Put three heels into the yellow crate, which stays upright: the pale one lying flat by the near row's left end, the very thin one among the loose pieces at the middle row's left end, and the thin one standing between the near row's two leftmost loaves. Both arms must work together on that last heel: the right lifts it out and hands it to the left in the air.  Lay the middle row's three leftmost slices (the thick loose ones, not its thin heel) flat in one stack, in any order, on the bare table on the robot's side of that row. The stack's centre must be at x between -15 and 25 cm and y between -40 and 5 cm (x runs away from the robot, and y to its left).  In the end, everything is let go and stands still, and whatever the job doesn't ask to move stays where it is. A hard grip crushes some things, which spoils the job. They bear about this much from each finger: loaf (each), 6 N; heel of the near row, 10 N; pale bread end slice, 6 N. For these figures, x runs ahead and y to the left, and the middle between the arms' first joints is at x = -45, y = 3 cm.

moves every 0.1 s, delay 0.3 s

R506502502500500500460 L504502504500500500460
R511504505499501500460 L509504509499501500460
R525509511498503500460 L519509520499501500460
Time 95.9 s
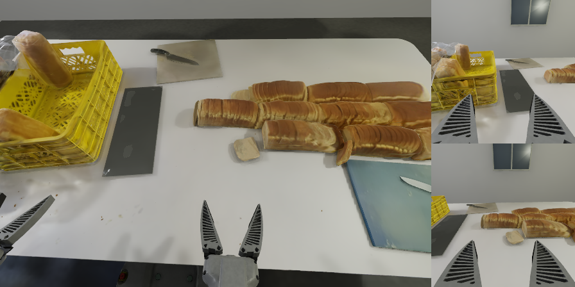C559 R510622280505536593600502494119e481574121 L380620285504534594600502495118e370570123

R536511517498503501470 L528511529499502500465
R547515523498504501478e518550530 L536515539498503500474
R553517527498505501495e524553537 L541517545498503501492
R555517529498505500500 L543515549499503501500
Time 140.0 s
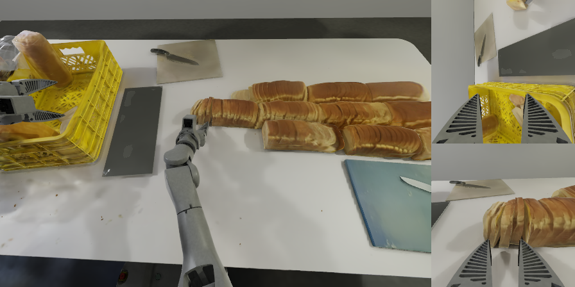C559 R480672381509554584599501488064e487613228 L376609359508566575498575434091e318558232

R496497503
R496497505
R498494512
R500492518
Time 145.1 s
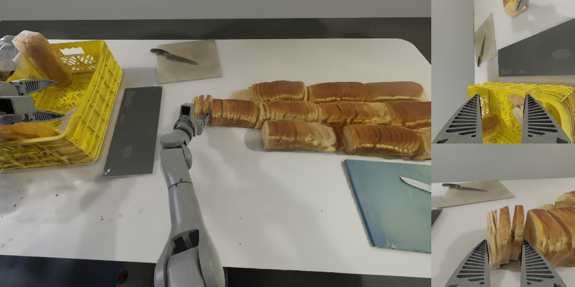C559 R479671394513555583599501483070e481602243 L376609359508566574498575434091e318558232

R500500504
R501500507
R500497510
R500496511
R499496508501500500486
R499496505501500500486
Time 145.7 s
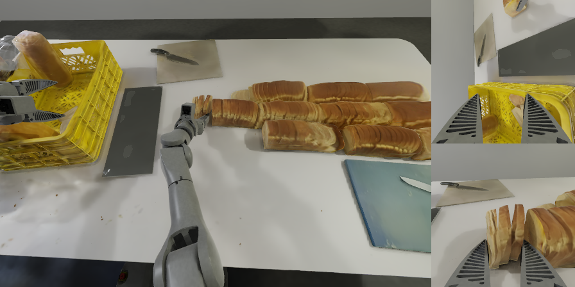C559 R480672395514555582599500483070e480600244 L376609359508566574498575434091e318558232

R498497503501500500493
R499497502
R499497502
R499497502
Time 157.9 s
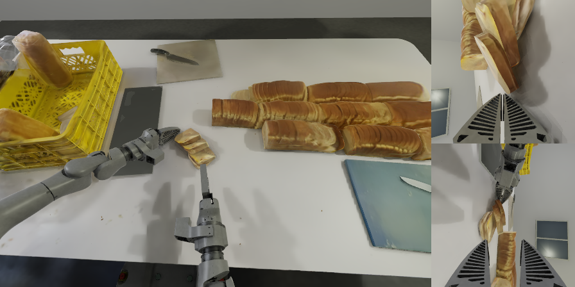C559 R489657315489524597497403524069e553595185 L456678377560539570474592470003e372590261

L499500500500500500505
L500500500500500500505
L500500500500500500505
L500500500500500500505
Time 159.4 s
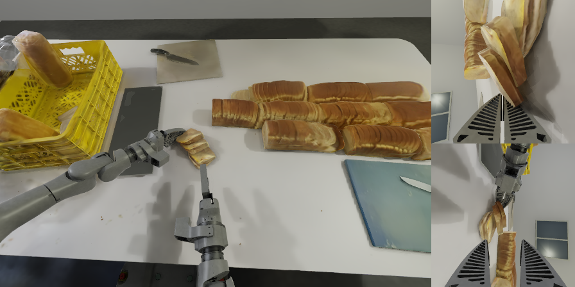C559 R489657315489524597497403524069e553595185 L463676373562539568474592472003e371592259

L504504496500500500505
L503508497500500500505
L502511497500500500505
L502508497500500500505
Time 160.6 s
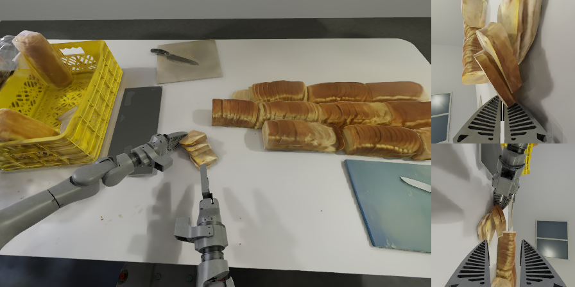C559 R489657315489524597497403524069e553595185 L466678370563538568474592472003e371593258

L501499499500500500505
L501499500500500500505
L498501501500500500505
L498501501500500500505
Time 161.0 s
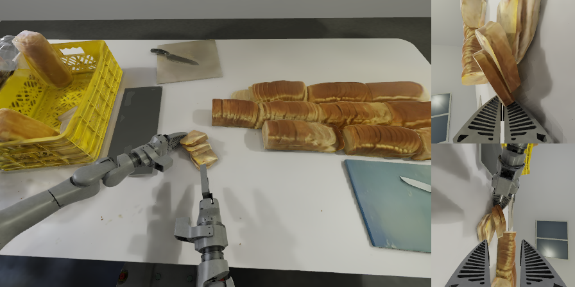C559 R489657315489524597497403524069e553595185 L467678369563539568473592472003e371594258

L501499500500500500505
L502499499500500500505
L501500500500500500505
L498501500500500500505
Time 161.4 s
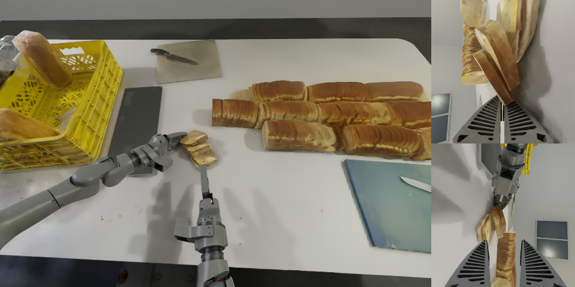C559 R489657315489524597497403524069e553595185 L467678370563539568473592472003e371594258

L499501500500500500505
L501500500500500500505
L501500499500500500505
L500500499500500500505
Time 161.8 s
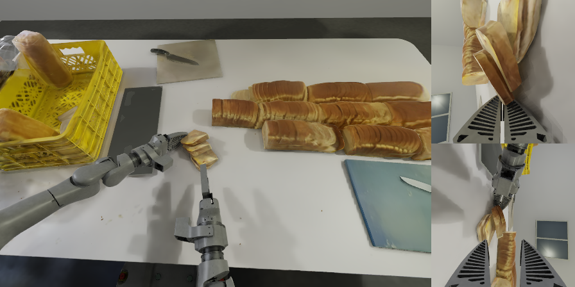C559 R489657315489524597497403524069e553595185 L466678370562539568473592472003e371594258

L500500500500500500505
L499501500500500500505
L499501500500500500505
L501500500500500500505
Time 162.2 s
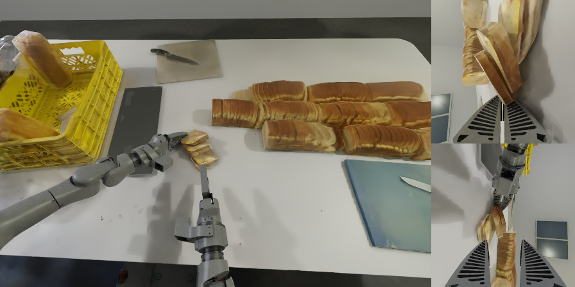C559 R489657315489524597497403524069e553595185 L467678370563538568473592472003e371594258

L501499500500500500505
L500499500500500500505
L500500500500500500505
L499501500500500500505
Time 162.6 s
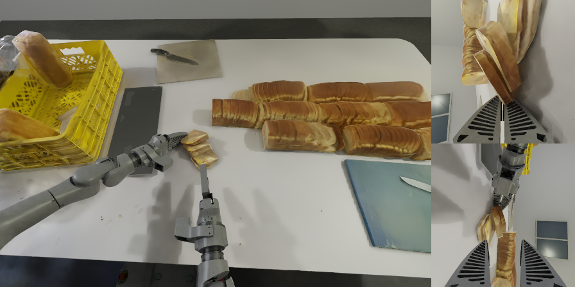C559 R489657315489524597497403524069e553595185 L467678370562539568473592472003e371594258

L499500500500500500505
L500499500500500500505
L501500500500500500505
L500500500500500500505
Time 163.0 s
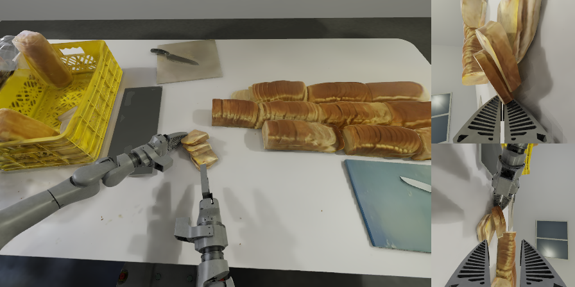C559 R489657315489524597497403524069e553595185 L466678370562539568473592472003e371594258

L500500500500500500505
L500500500500500500505
L500500500500500500505
L500500500500500500505
R502504504500496500500 L501500501500500500505
R504508509500492500500 L502500503500500500505
R509513518500487500500 L502499503500500500505
R511517523501483500500 L503499503500500500505
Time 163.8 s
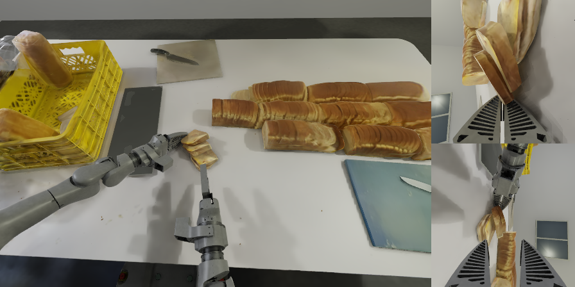C559 R489657315488524596497403524069e553595186 L467678370562539568473592472003e371594258

R514518526501481500500 L503499503500500500505
R514518527500481500500 L504499503500500500505
R506511523501488500500 L504499503500501500505
R497506518501494500500 L503499503500501500505
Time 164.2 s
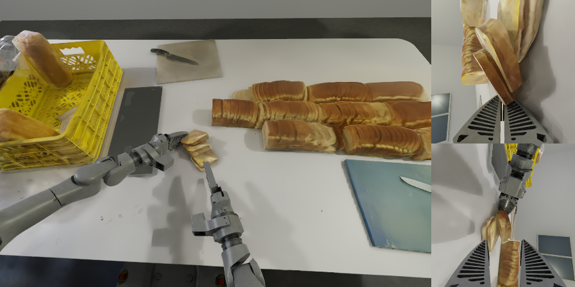C559 R492664321470524592493403523069e557590190 L467678371562539568473592472003e373593258

R490503512 L503498502500501500505
R491503510 L505497501500501500505
R493503504e494508500 L507494497500501499505
R495503499e496505497 L507491494500502500505
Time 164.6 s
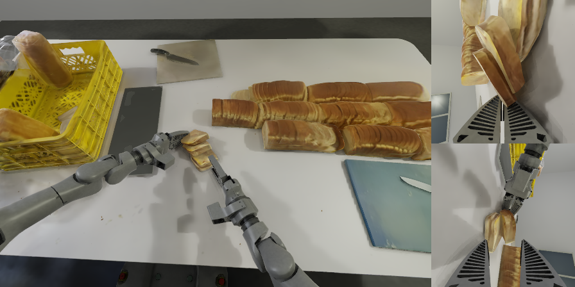C559 R496668330457523587489403521069e556591197 L468678372562539568473592472003e374592259

R497505495 L506491493500502500505
R497505495 L504491495500502500505
R498503497 L504491494500502500505
R498503497 L504491494500502500505
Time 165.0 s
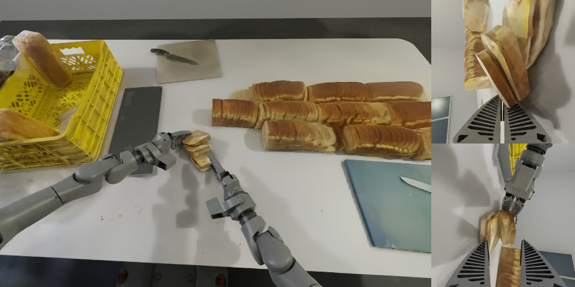C559 R494668333457523587489403520069e555593198 L471676370564539566472592473003e373592259

R499502498 L504491494500502500505
R499502498 L504491495500502500505
L504491496500501500505
L504492496500501500505
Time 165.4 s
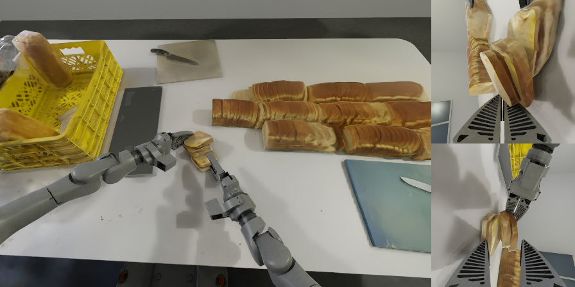C559 R494668332456523587489403521069e555594198 L474672366567539563471592474003e369592258

L501496498500501500505
L498499501500500500505
L499499501500500500505
L499499501500500500505
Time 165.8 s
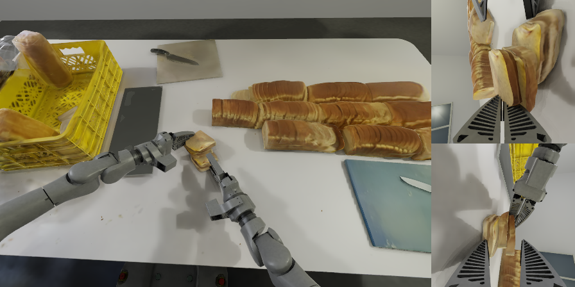C559 R493669332456523587489403521069e554594198 L476669364568539562471592474003e367592258

L499499501500500499505
L500499501500500499505
L500499501500499500505
L501498500500500500505
L499499501500500500505
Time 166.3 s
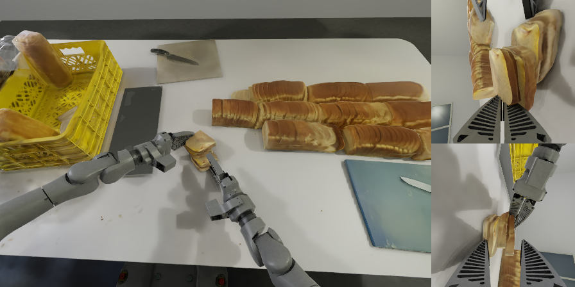C559 R493669332456523587489403521069e554594198 L475670364568539562471592474003e367592258

L498500501500500500505
L500499501500500500505
L500499500500500500505
L500499500500500500505
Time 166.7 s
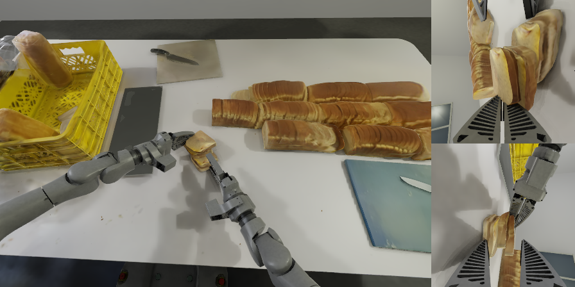C559 R493669332456523587489403521069e554594198 L475669364568539562471592474003e367592258

L500500500500500500505
L500501500500500500505
L500500500500500500505
L501500500500500500505
L501500500500500500505
L498500500500503500505
L495501501500505500505
L494504501500506500505
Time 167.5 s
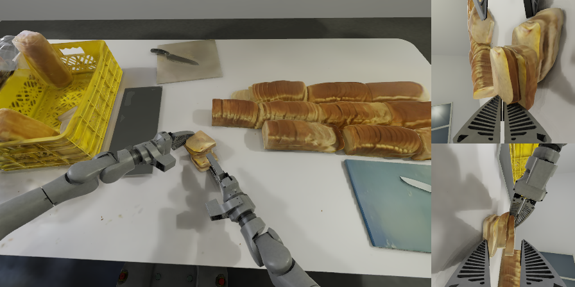C559 R493669332456523587489403521069e554594198 L475669364568539562471592474003e367592258

L495507501500507500505
L499509499500505500505
L501510499500503501505
L506509491500503501505
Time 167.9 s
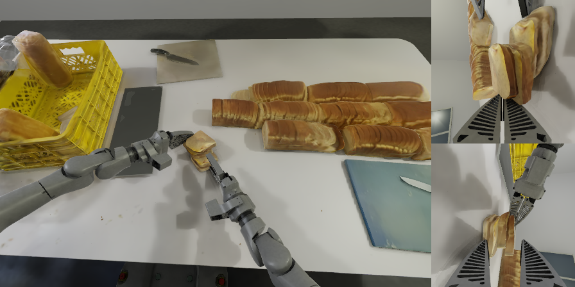C559 R493669332456523587489403521069e554594198 L473671365573539556470592476003e369589261

L508504488500504501505
L509502485500504500505
L508503483500504500505
L509504482500504501505
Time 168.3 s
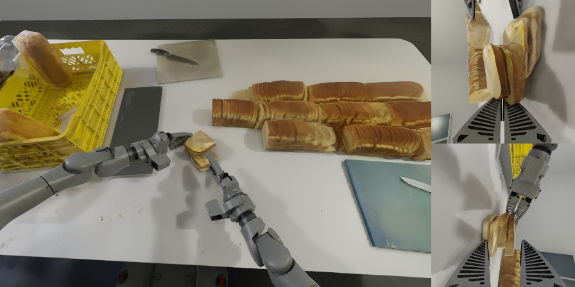C559 R493669332456523587489403521069e554594198 L474672364575539554469592477003e372588263

L509505482500504501505
L507505484500504501505
L505505486500503501505
L504504490500502501505
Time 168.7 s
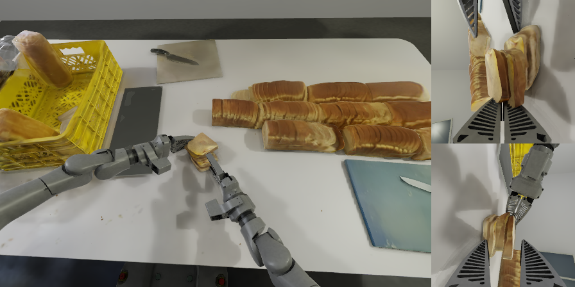C559 R493669332456523587489403521069e554594198 L478672358578538550468592479003e370588262

L501505494500501501505
L499505497500500501505
L499505497500500501505
L499505498500500501505
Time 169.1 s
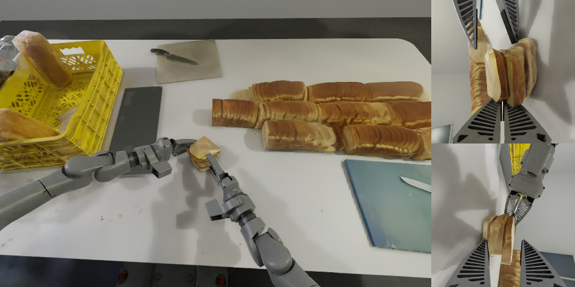C559 R493669332456523587489403521069e554594198 L479672355579538548467592480003e369589261

L499504499500500501505
L499504499500500500505
L500502499500500500505
L501501499499501500505
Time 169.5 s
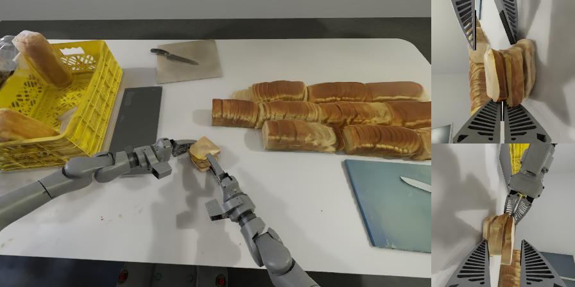C559 R493669332456523587489403521069e554594198 L479672355579539548467592481003e368589261

L501500499500501500505
L501499500500500500505
L501498500500500500505
L499500501500500500505
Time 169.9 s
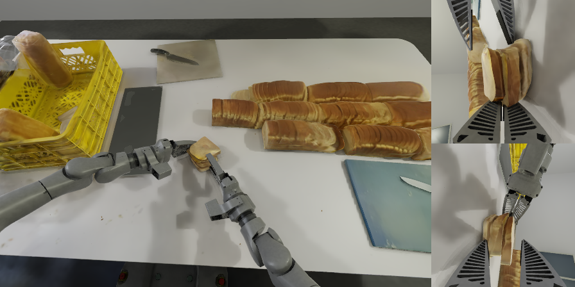C559 R493669332456523587489403521069e554594198 L478674354578539548466592480003e369589261

L499500501500500500505
L500499500500500499505
L501498500500500499505
L501499500500500500505
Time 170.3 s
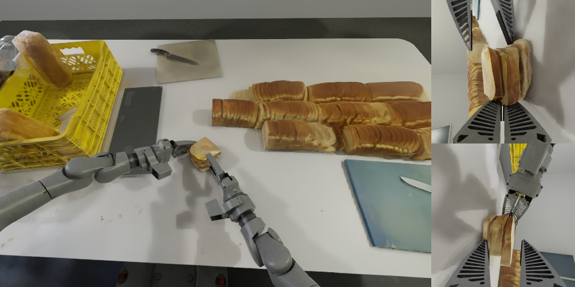C559 R493669332456523587489403521069e554594198 L478674354578539548466592480003e369589261

L501500500500500500505
L500499500500500500505
L499500501500500500505
L499500501500500500505
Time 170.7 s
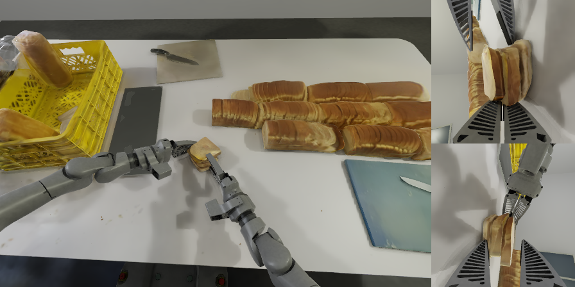C559 R493669332456523587489403521069e554594198 L479673354579539548466592480003e369589261

L500500500500500500505
L501499499500500500505
L501499499500500500505
L499501501500500500505
L498501501500499500505
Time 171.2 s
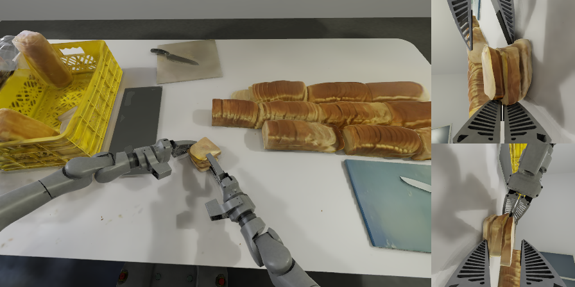C559 R493669332456523587489403521069e554594198 L479673354579539548466592481003e369589261

L500500500500500500505
L500500500500500500505
L499501501500500500505
L501499500500500500505
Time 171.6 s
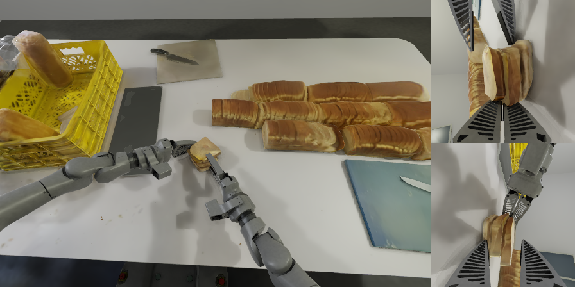C559 R493669332456523587489403521069e554594198 L479673354579539548466592480003e369589261

L501499499500500500505
L500500500500500500505
L498501501500500500505
L499500501500500500505
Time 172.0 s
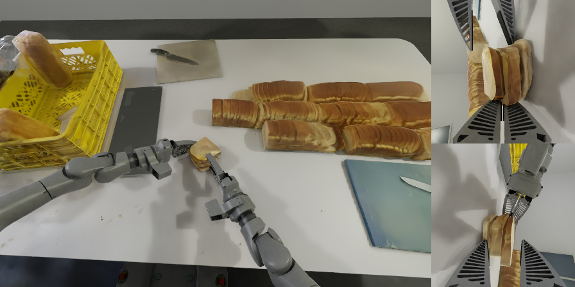C559 R493669332456523587489403521069e554594198 L479673354579539548466592481003e369589261

L502499499500500500505
L502499499500500500505
L499501501500500500504
L498501501500500500505
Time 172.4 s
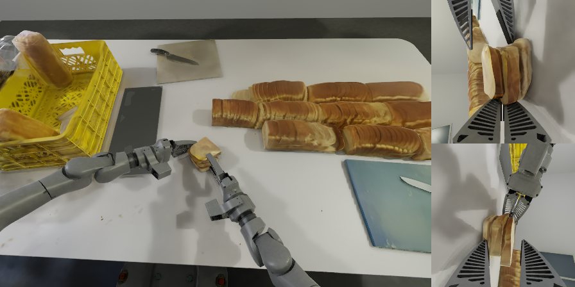C559 R493669332456523587489403521069e554594198 L479673354579539548466592480003e369589261

L500500500500500500505
L502499499500500500505
L500500499500500500505
L499501501500500500505
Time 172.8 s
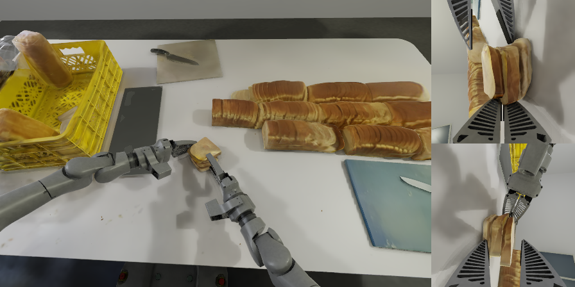C559 R493669332456523587489403521069e554594198 L478673354579539548466592480003e369589261

L499501501500500500505
L501500499500500500505
L501499499500500500505
L500501500500500500505
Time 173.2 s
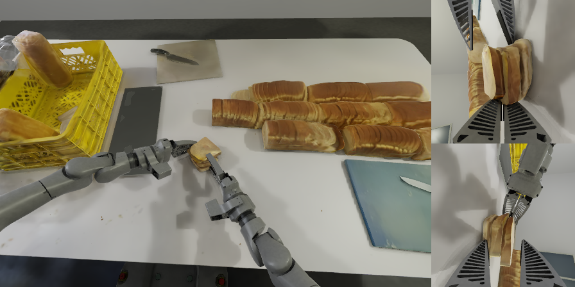C559 R493669332456523587489403521069e554594198 L478673354579539548466592480003e369589261

L499501501500500500505
L500500500500500500504
L501499499500500500505
L500500499500500500505
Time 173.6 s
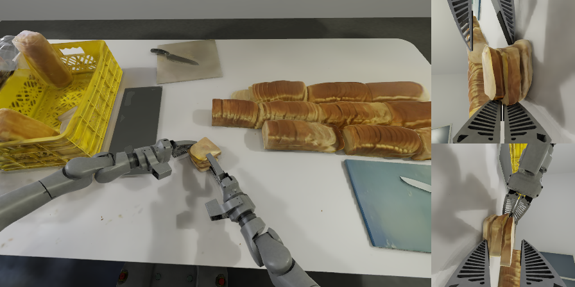C559 R493669332456523587489403521069e554594198 L479673354579539548467592480003e369589261

L499501501500500500505
L499501501500500500504
L501499500500500500505
L501499499500500500505
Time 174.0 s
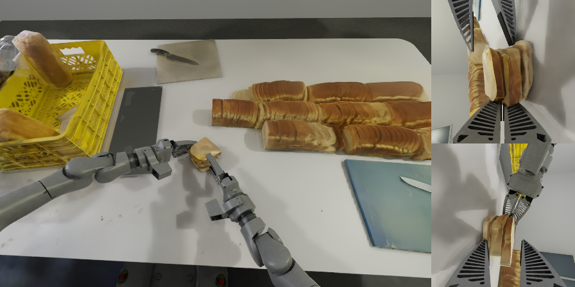C559 R493669332456523587489403521069e554594198 L478673354579539548467592480003e369589261

L500500500500500500504
L499501501500500500505
L499500500500500500505
L501499499500500500505
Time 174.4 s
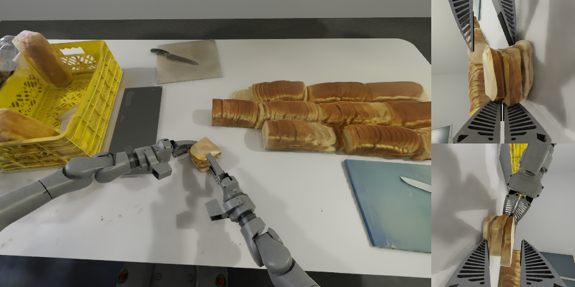C559 R493669332456523587489403521069e554594198 L479673354579539548467592480003e369589261

L501500499500500500505
L499501501500500500504
L499501501500500500504
L501499500500500500505
